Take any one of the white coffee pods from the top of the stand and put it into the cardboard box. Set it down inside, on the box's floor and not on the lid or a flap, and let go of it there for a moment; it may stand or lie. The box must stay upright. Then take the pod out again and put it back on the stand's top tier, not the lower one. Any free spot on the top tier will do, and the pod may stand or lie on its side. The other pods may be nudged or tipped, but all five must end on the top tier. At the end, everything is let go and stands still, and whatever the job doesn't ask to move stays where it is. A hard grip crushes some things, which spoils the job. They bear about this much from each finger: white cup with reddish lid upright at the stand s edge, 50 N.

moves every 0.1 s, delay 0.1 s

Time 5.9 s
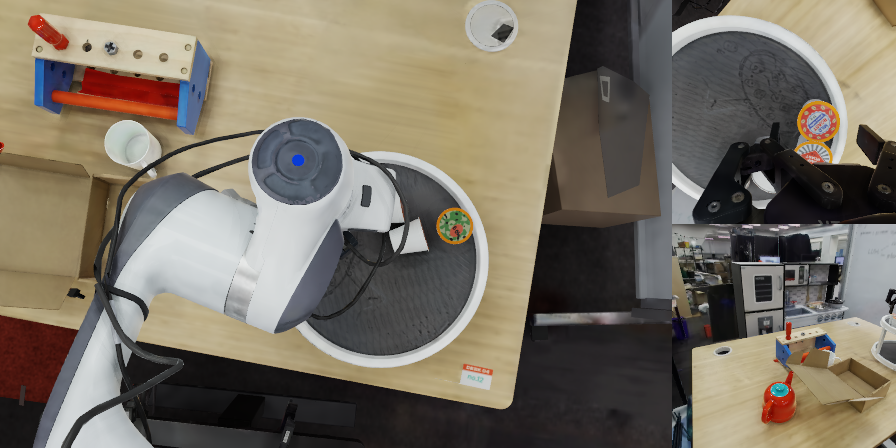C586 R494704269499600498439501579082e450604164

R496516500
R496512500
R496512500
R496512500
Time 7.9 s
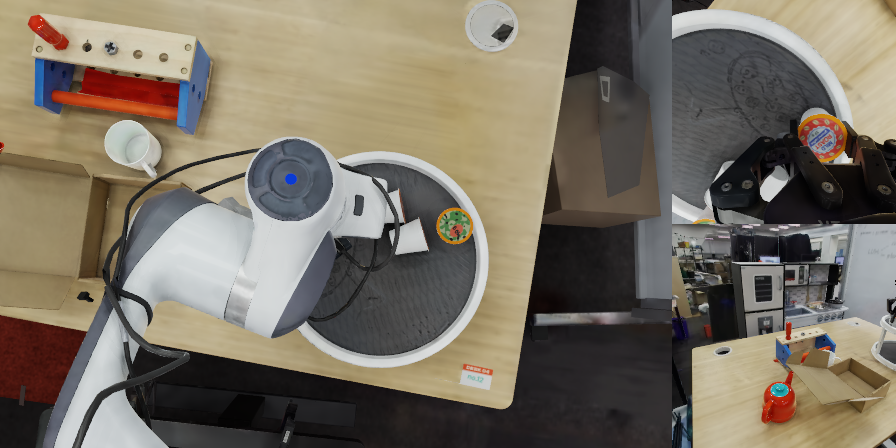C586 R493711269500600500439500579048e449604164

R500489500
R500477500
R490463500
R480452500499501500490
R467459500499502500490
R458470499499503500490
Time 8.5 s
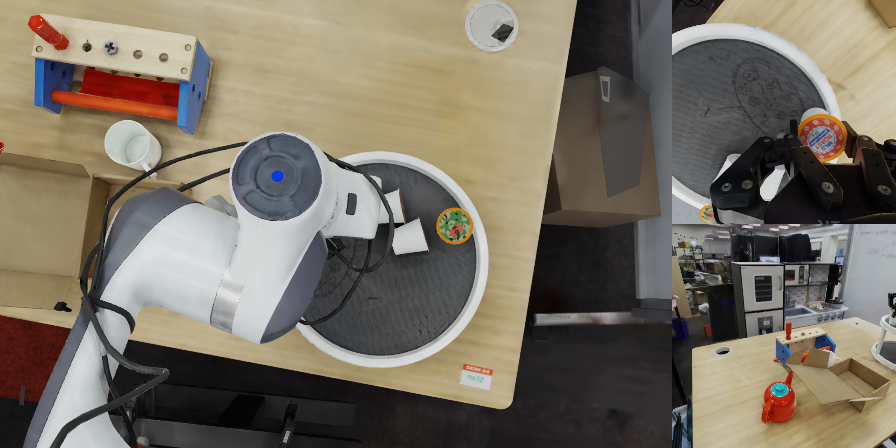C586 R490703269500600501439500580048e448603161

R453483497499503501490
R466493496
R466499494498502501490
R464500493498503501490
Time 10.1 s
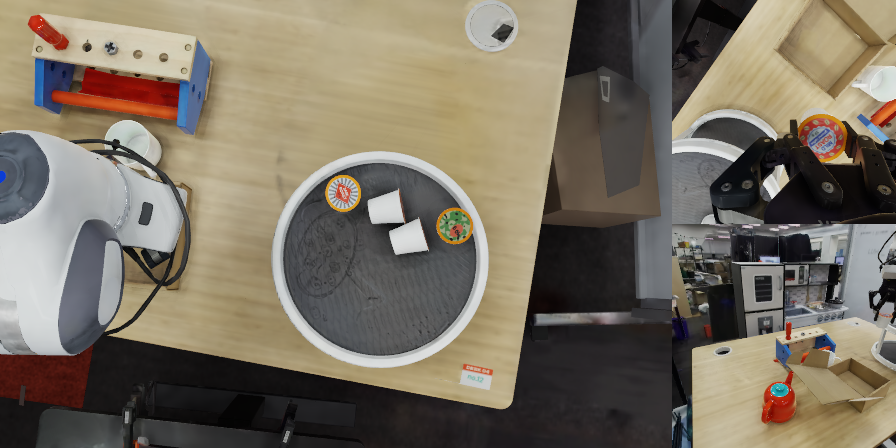C586 R441697267501600500449501586047e437600151

R456502497500504502490
R464501498500503502490
R466510499500503502490
R468519500501503502490
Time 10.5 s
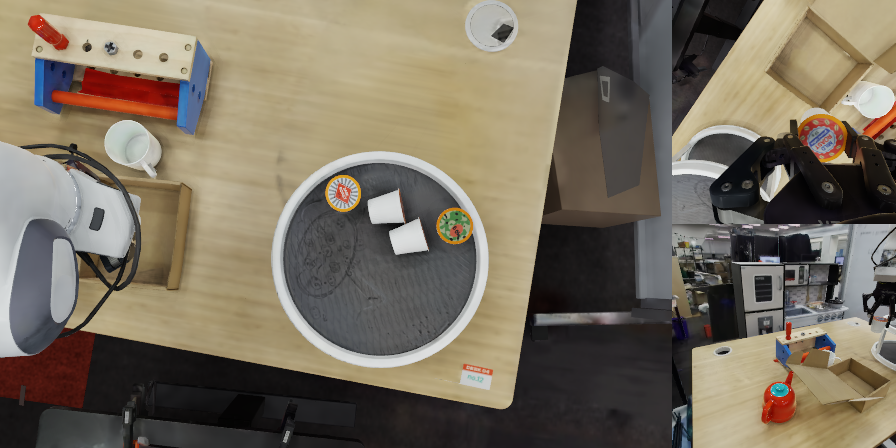C586 R431698266502600499451501587048e436600150

R465527500501504502490
R472524502500503502490
R478531503
R485536506
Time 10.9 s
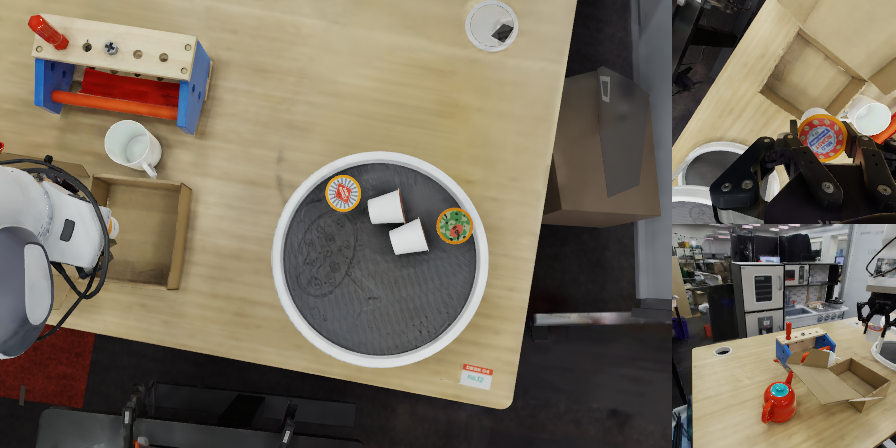C586 R422704264502600500453501588047e435600151

R489539507
R492531507
R495528507
R496523507
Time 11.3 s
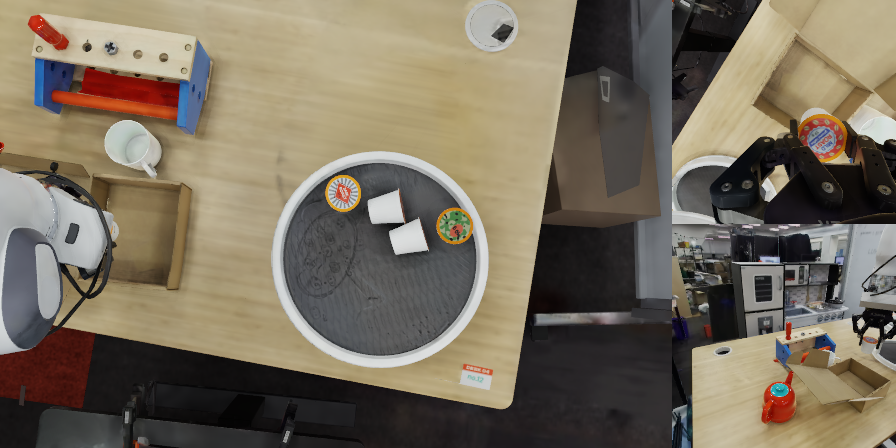C586 R419714264501600499454501589047e435601155

R497522507
R497520506
R497517506
R497515506
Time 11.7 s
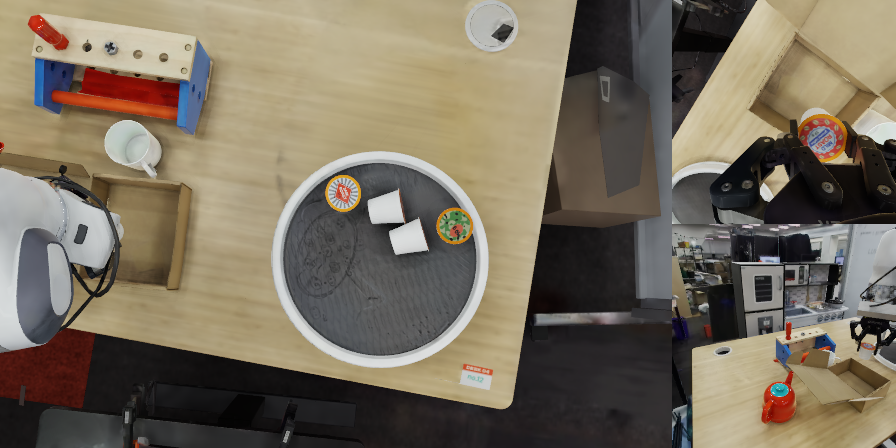C586 R419719264501600499454501589047e435601158

R498513506
R498513507
R498513507
R498513507
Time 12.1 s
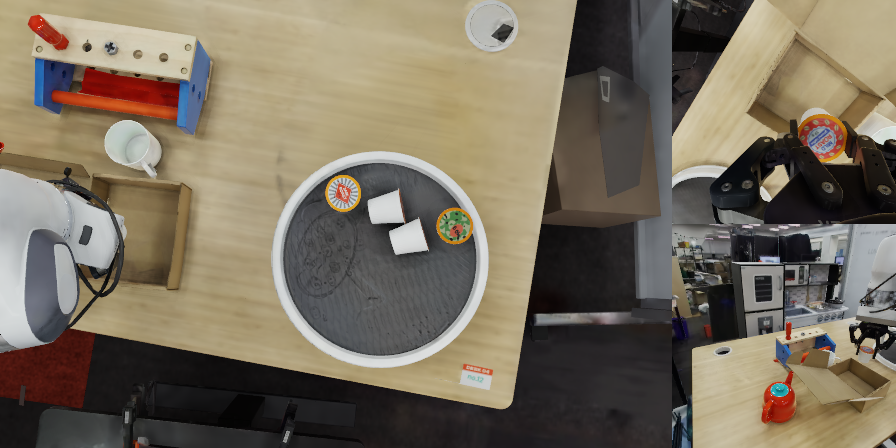C586 R419722264501600499454501589047e435602159

R498510506
R498507506
R498505506
R498503506
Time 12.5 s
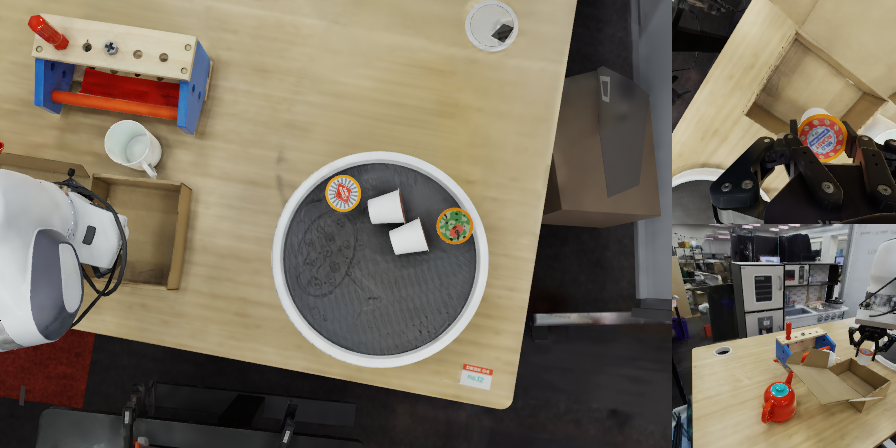C586 R419724264501600499454501589047e436602161

R498503506
R498503506
R499502505
R499501504
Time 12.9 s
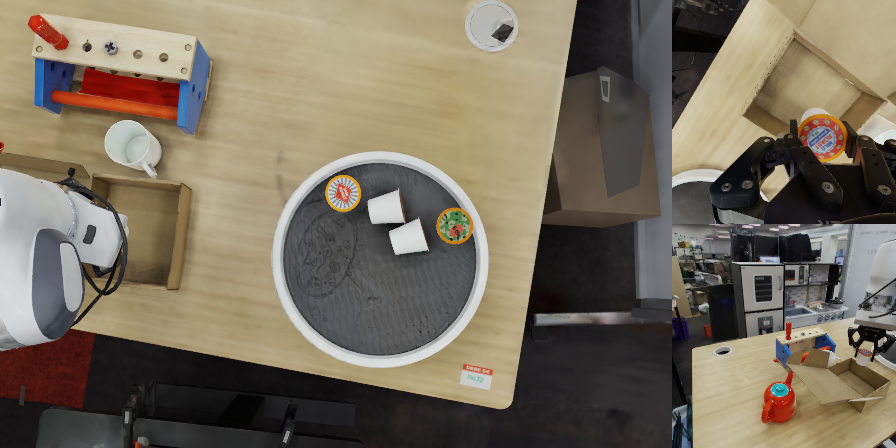C586 R418725265500600500454500589047e436602161

R499499504
R499498504
R500498503
hold
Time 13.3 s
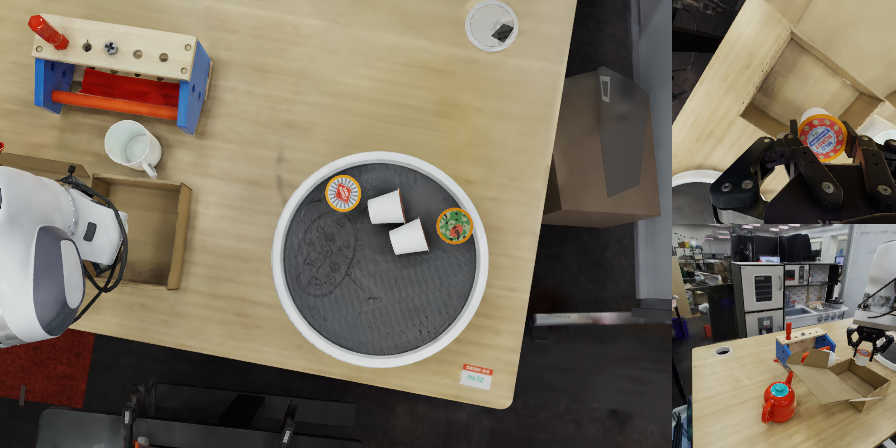C586 R418725266500600500454500589047e436603162

hold
R501500498
R501500498
R501500498
R501500498
R501500498
R501500498
hold
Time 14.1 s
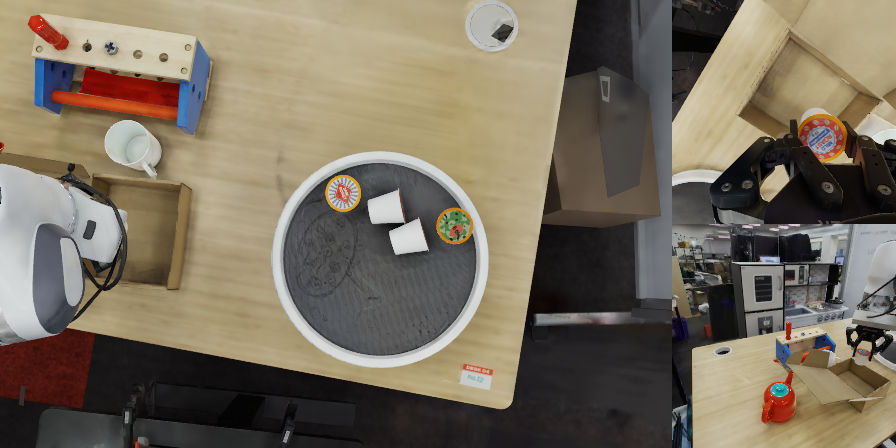C586 R418725266500600500454500589047e436603162

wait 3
R500510500
R500521501
R499535501
R498546503
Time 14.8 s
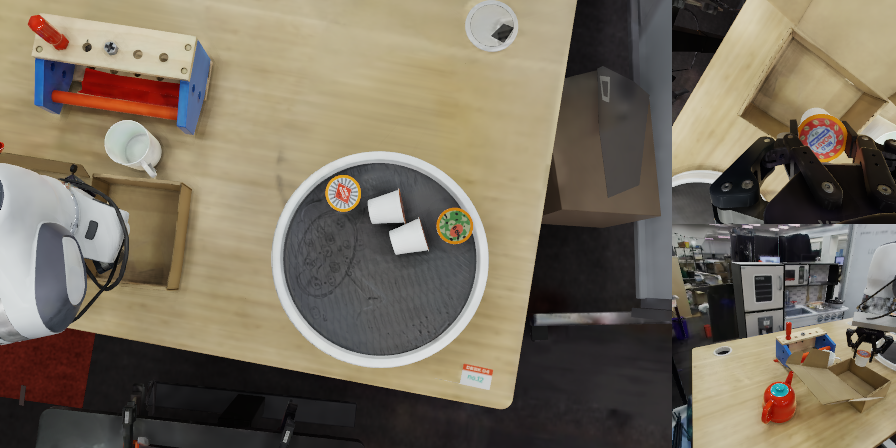C586 R418727265501600498454502589047e436603164

R498540503
R498540502
R498536502
R499533501503500501490
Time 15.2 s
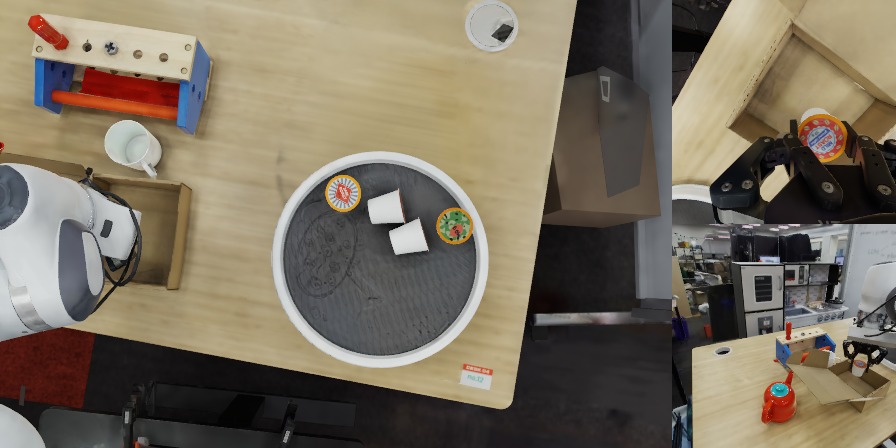C586 R418739266501600497454503589047e437606171

R498530500503500501490
R498526500503500501490
R498522500
R498517500
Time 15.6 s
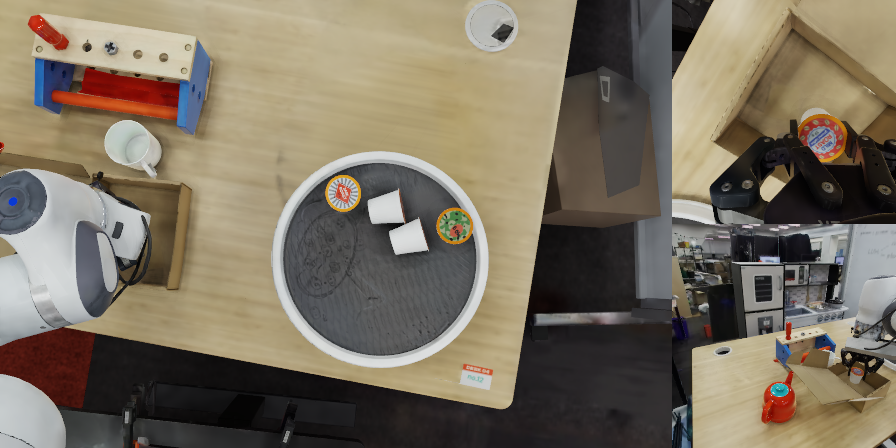C586 R418747266500600498454502589047e438609176

R499514500
R499512500
R499511500
R499511500
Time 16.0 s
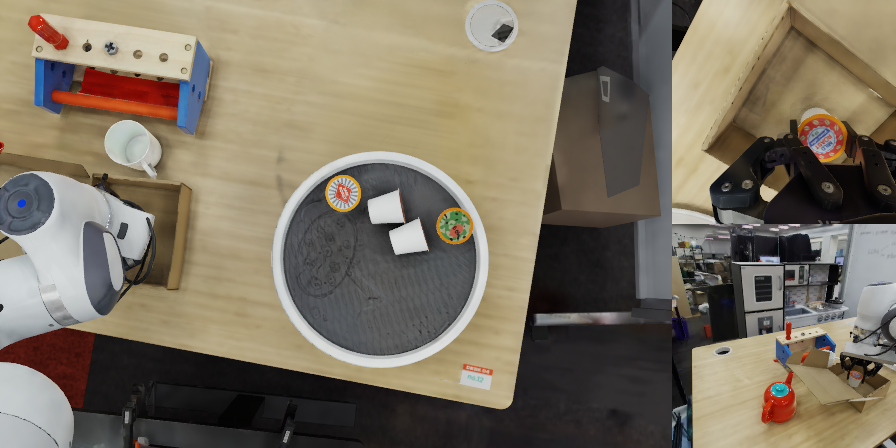C586 R418751266500600498454502589047e438611179

R498511500
R498508500
R498505500
R498503500
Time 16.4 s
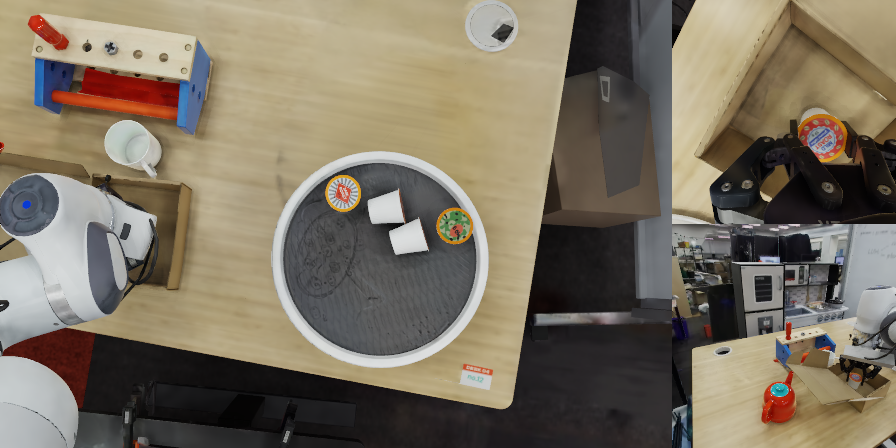C586 R418753266500600498454502589047e438611180

R499502500
R499502499
R500501498
R500500498501500500524
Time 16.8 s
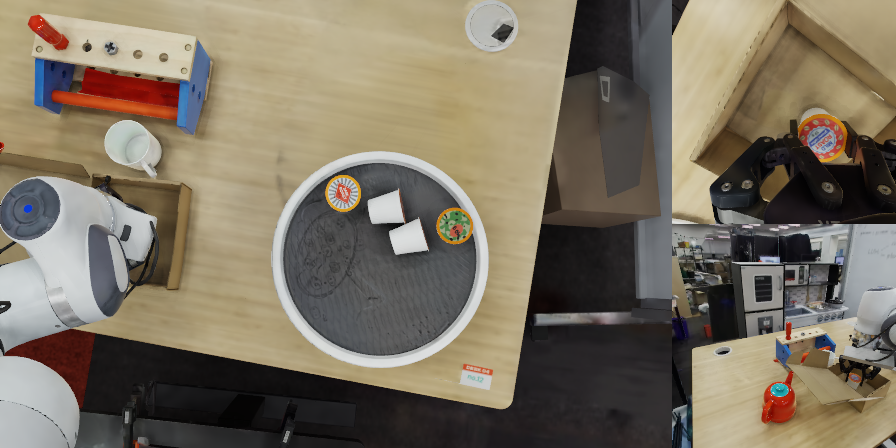C586 R418754266500600500454500589047e438612180

R500499499500500500524
R501499499500500500524
R501498499500500500516
R501498499500500500507
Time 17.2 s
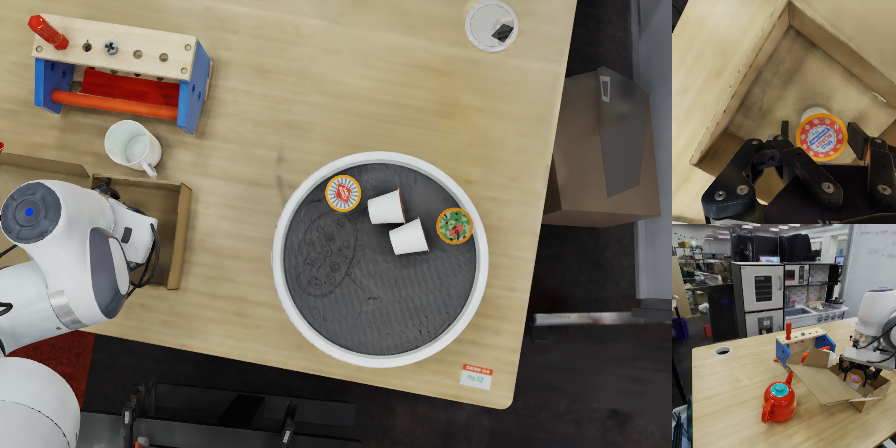C586 R418754266500600500454500589068e438612180

hold
hold
hold
hold
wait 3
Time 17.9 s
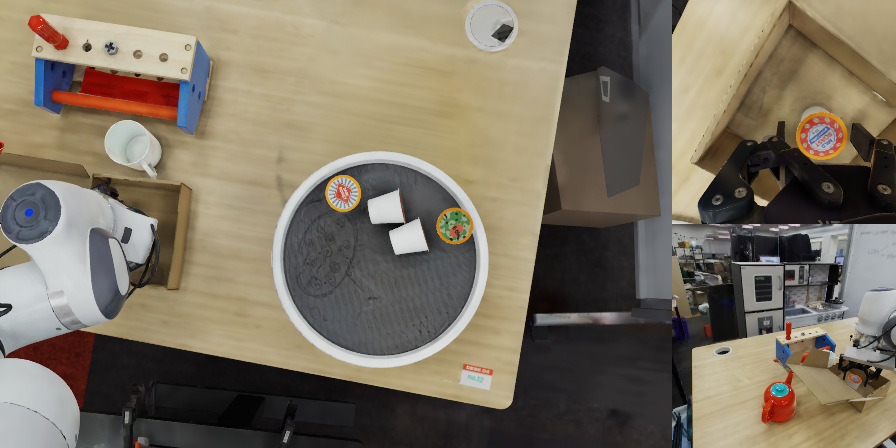C586 R418754266500600500454500589071e438611180

hold
hold
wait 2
R500501500500500500460
R500501500500500500460
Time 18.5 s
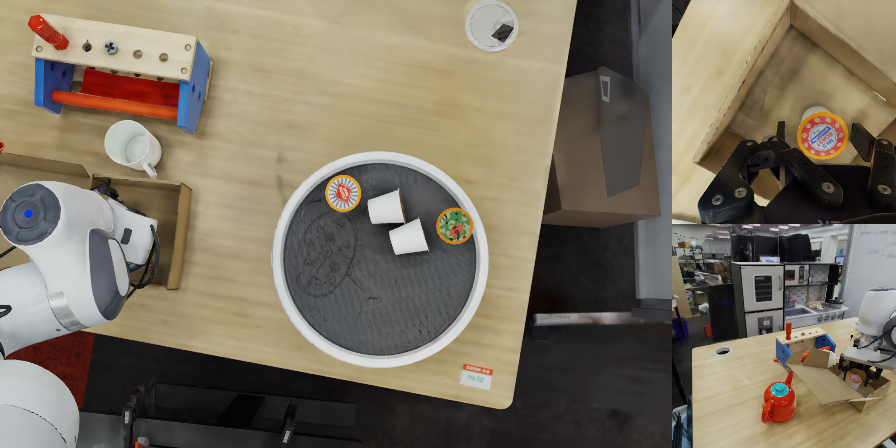C586 R418754266500600500454500589070e438611180

R500501500500500500460
R500500501500500500465
R499500501500500500475
R499501501500500500476
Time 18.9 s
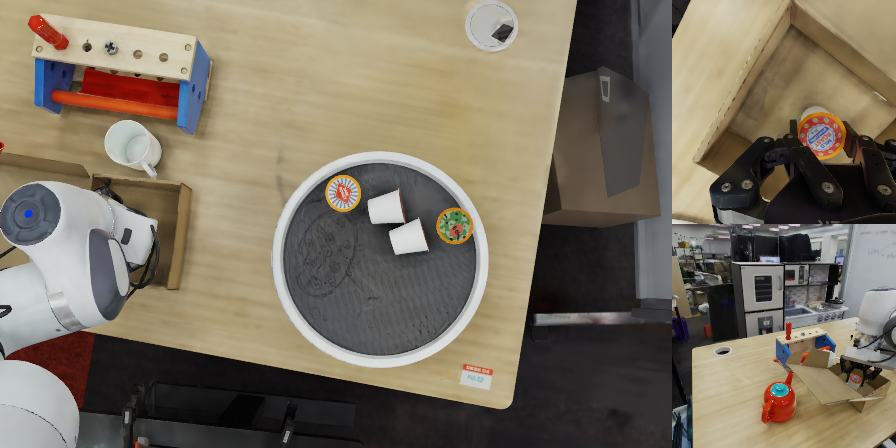C586 R418754266500600500454500589048e438611180

R499501501500500500476
R499489501500500500476
R499477501
R499459500
R499445499
R498430498
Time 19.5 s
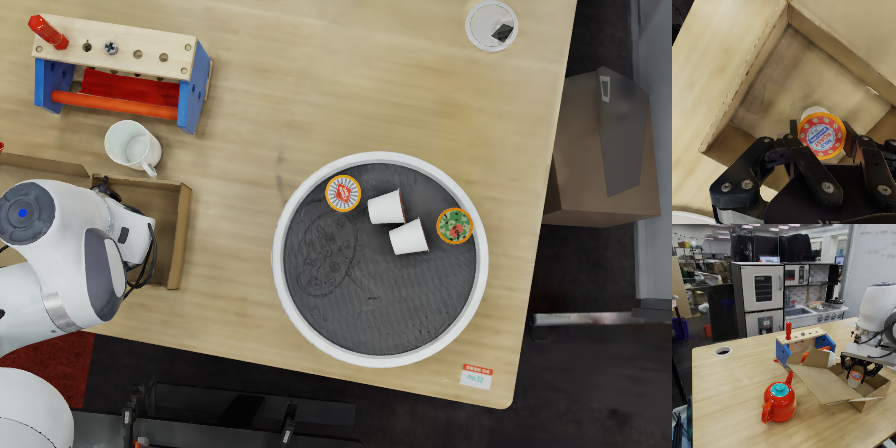C586 R419749267500600501455499589048e437609176

R497422497
R497417497
R497416497
R501417497
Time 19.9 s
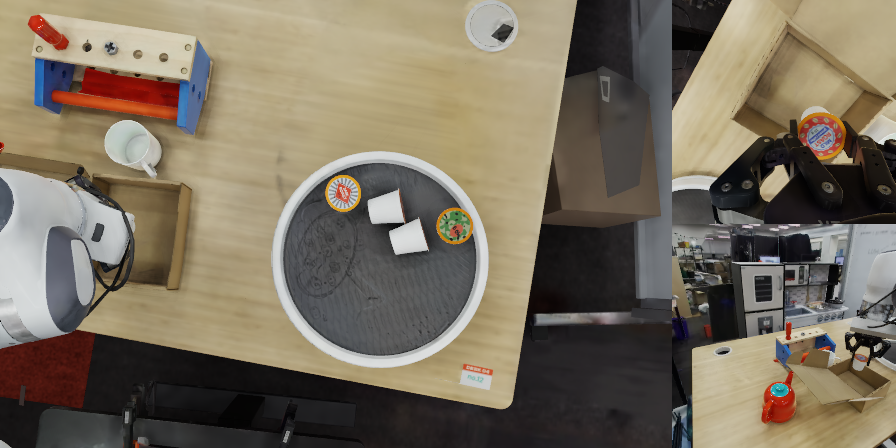C586 R419727266501600502455499589048e436603163

R505419497498498501490
R521429496498498501490
R536437496498498502490
R546459495498498502490
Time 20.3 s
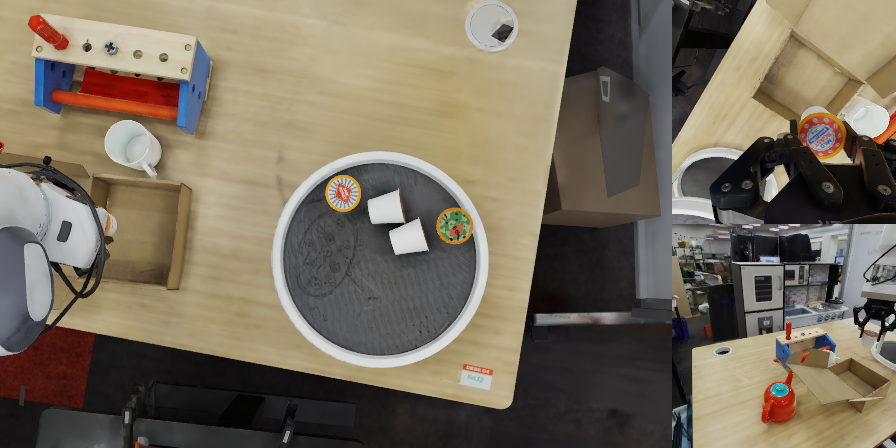C586 R422704265502600502455499589048e435600152

R550477495498498502490
R548490495498498502490
R533497496498498502490
R532499495498498502490
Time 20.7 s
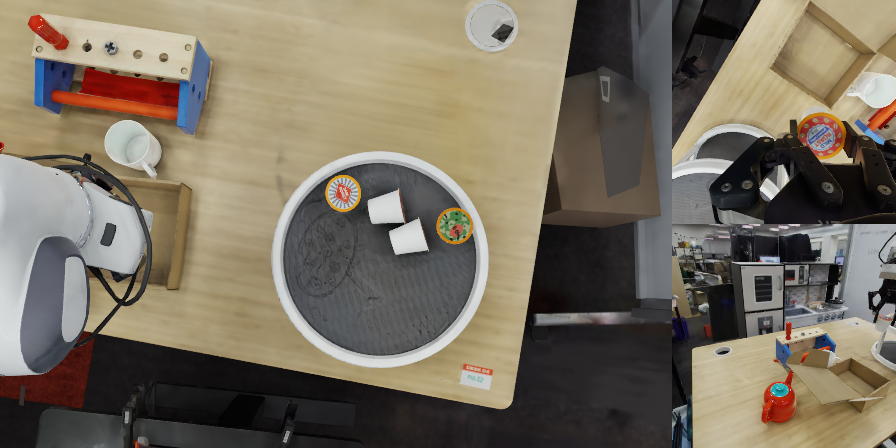C586 R437696264502600501455500589048e436599147

R534499494498498502490
R541499492499498502490
R533499493
R535499492
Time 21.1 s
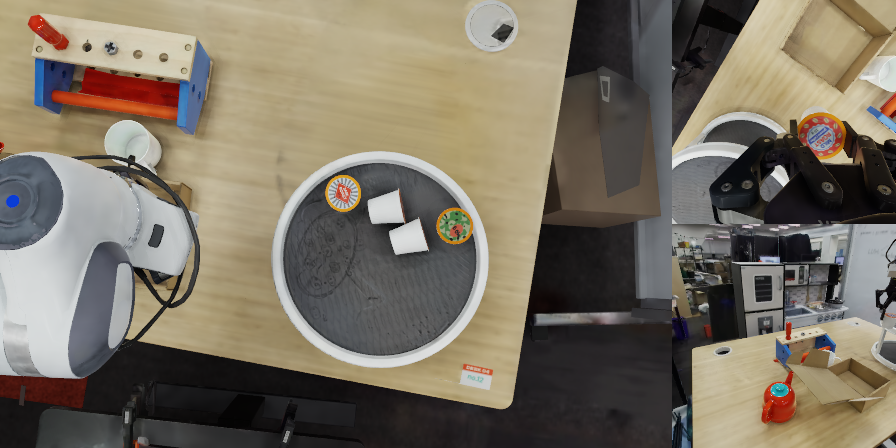C586 R450696263501600501455500590048e438599146

R536499492
R541499492
R533500493
R535500493
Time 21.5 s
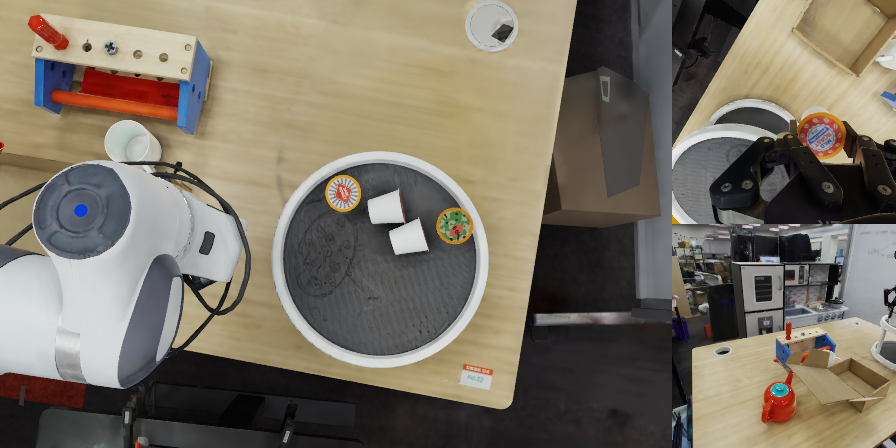C586 R460696261501600501456500590048e439599146

R537500494
R542500494
R535500496
R537501497
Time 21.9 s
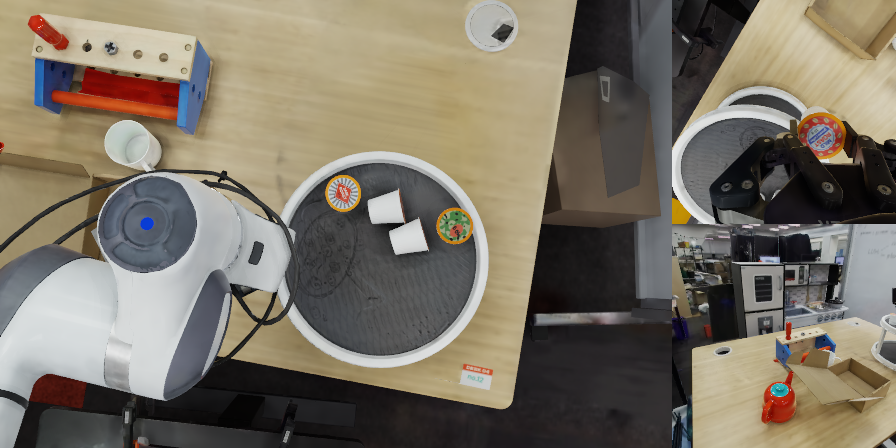C586 R471696259500600501456499590048e440599146

R539501498
R545502499
R537502502
R537510504
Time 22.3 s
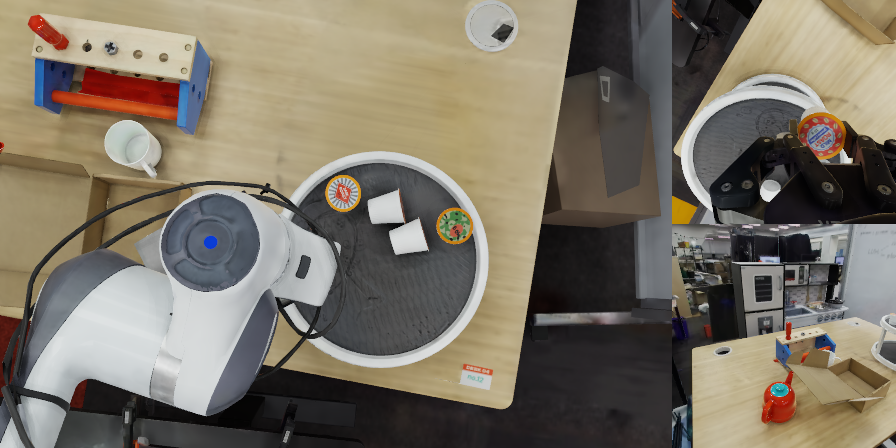C586 R483696255500600501456499590048e442599146

R534516506
R534520507
R527516508
R520518509
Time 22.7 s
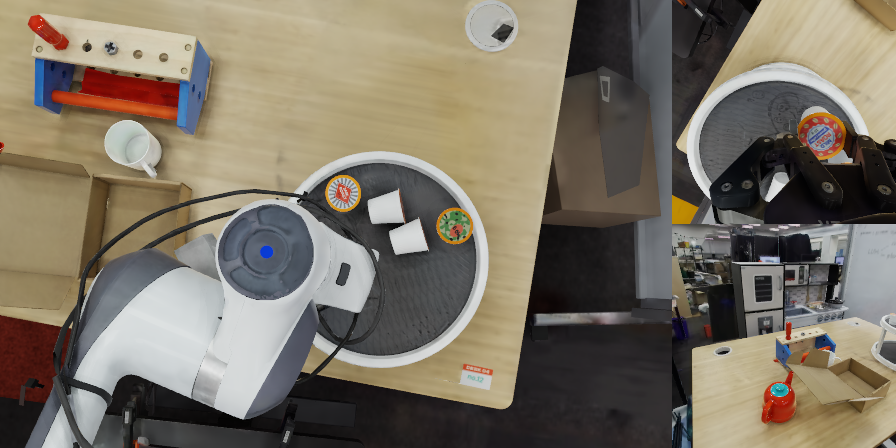C586 R491700254500600500456499590048e444600148

R513518510
R510518510
R509518509
R509517507
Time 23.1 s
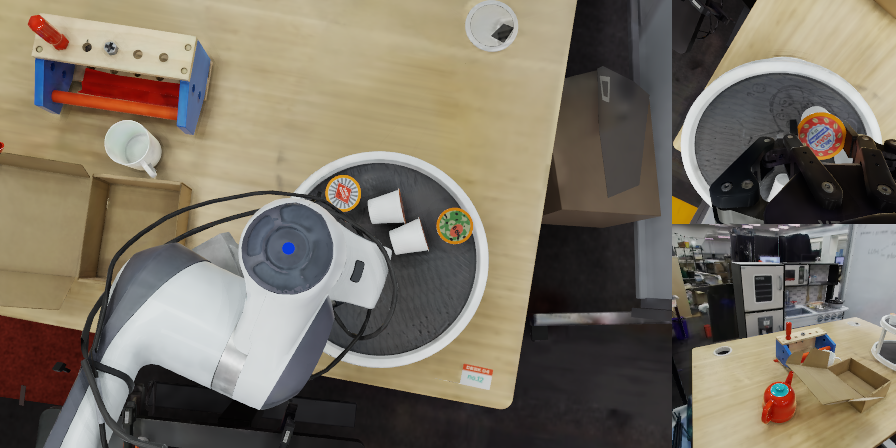C586 R493704255500600500456500590048e445600151

R508516506
R507515505
R506514504
R505514504
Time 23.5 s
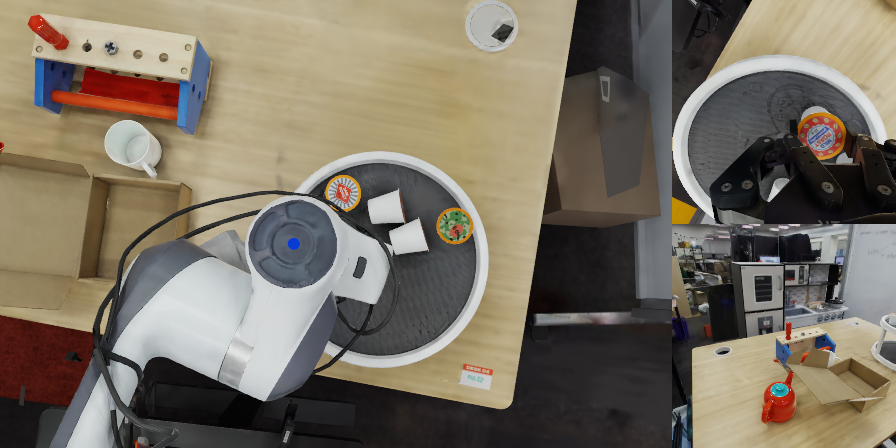C586 R493707255500600500456500590048e446601153

R505512504
R505509504
R505506504
R505505504
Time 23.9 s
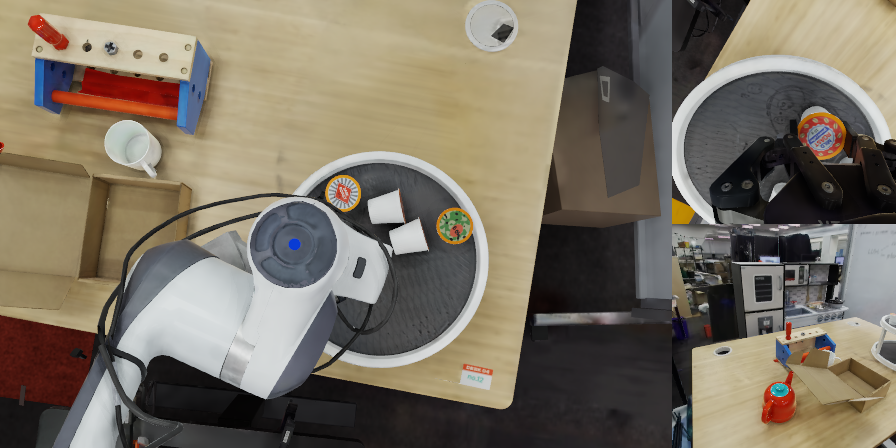C586 R493709255500600500456500590048e446601153

R506504504
R505504504
R503503503
R501502503
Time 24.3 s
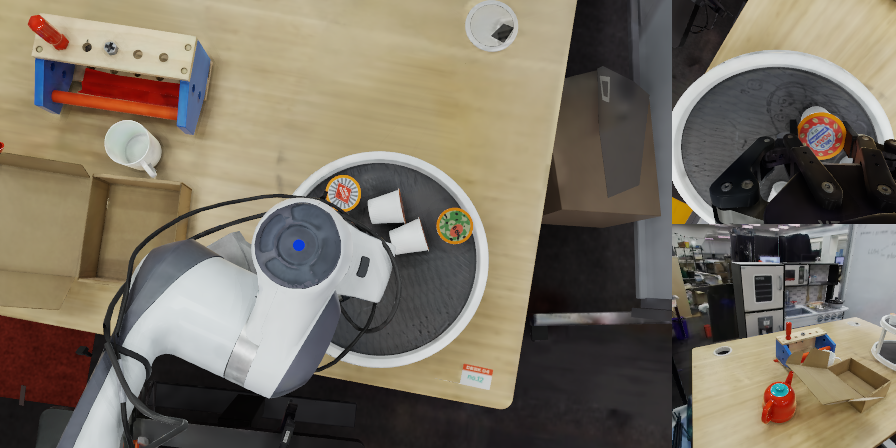C586 R495710256500600500454500589048e446601154

R500500503
R499498503
R499498502
R500498502
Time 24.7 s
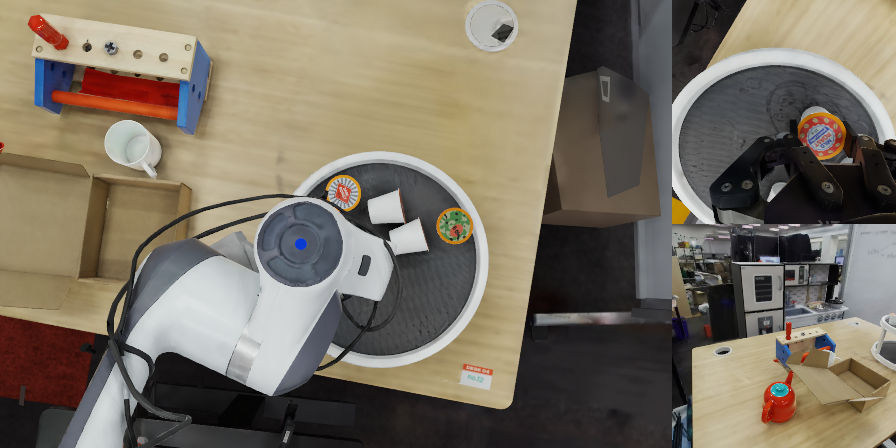C586 R495711256500600500454500589048e447601155

hold
hold
hold
hold
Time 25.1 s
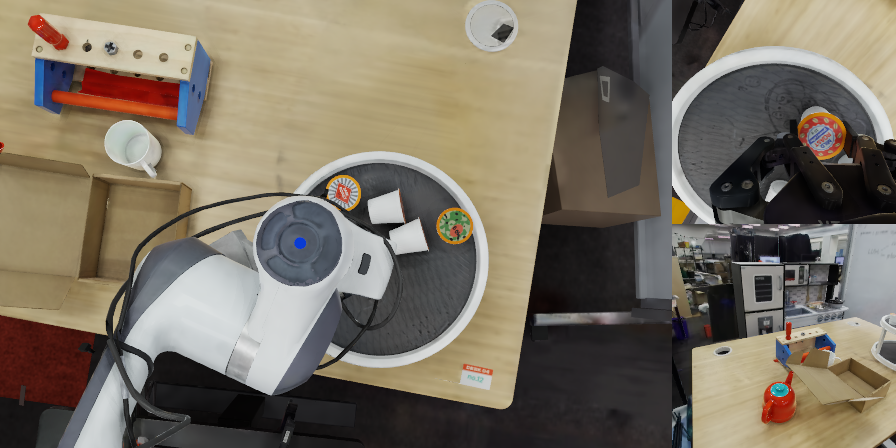C586 R495710256500600501454499589048e447601155

hold
R499500499499500500527
R499500499499500500527
R499500499499500500527
R499500499499500500518
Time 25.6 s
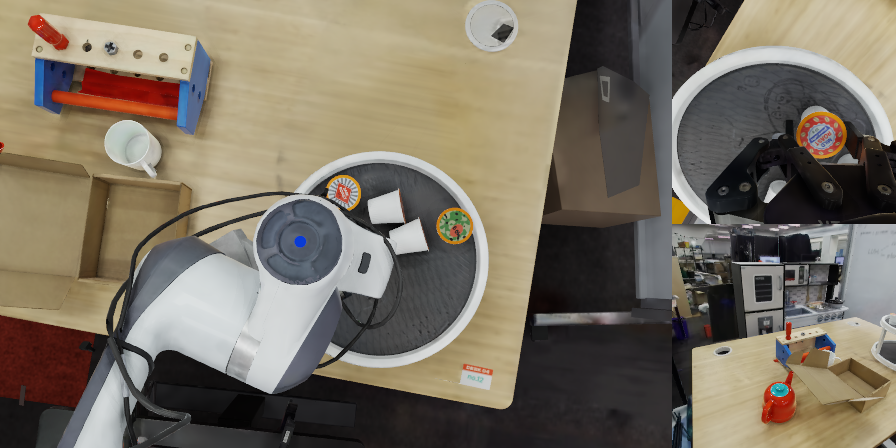C586 R495710257500600501454500589065e447601155

R500491498499500500509
R500482499
R500470499
R500461498
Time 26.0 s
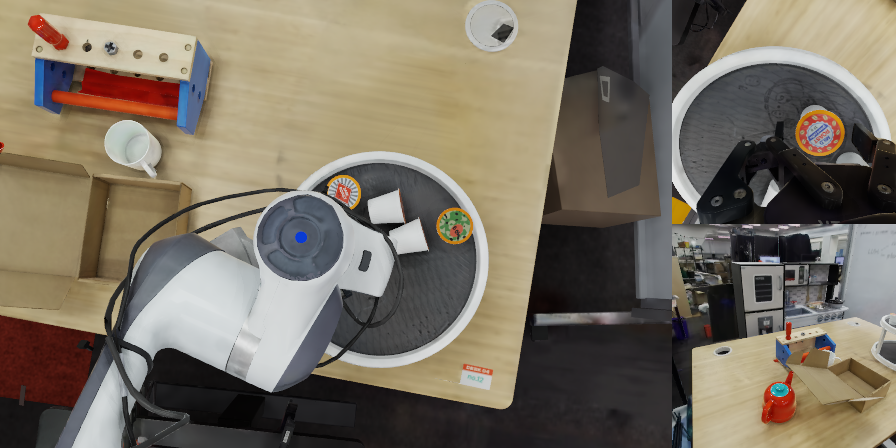C586 R495708257500600500453500589074e447601154

R499453497
R499449496
R499453495
R499459495
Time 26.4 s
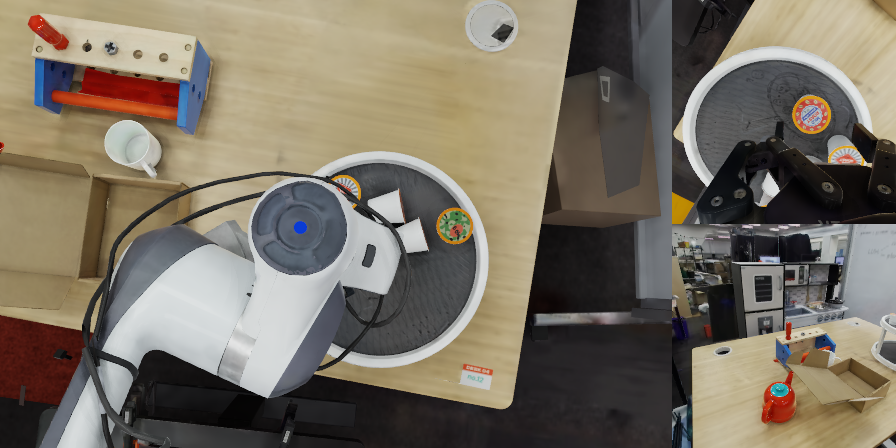C586 R495696258500600500453500589074e446600152

R499474495
R499486495
R499495496
R499498496
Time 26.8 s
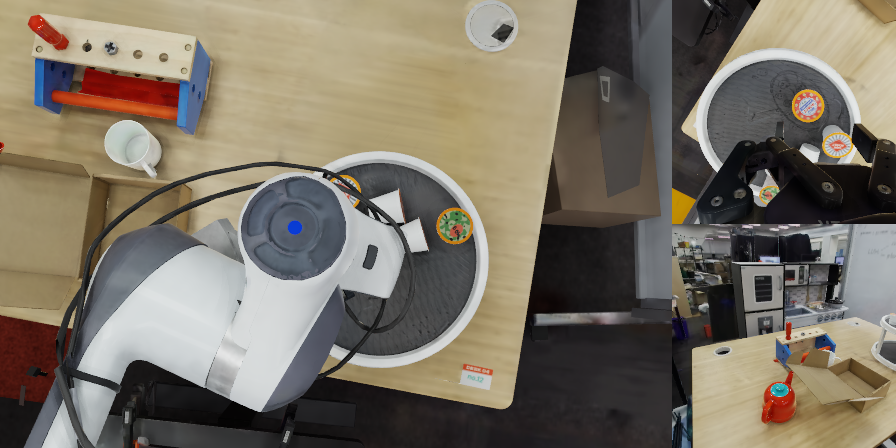C586 R495688257500600500453500589074e445600150

R499499496
R499499496
R500499496
R500499496
R500499496
R500499497
R500500497
R499501497
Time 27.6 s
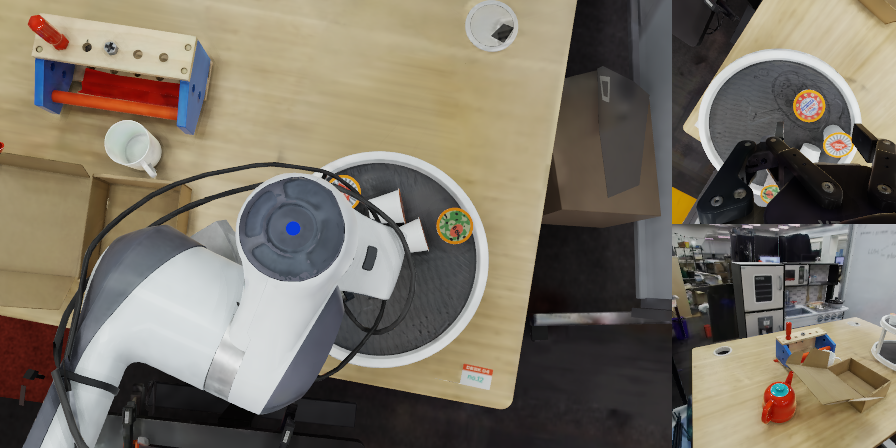C586 R495688257500600500453500588074e445600150

R499502498
R499502499
hold
hold
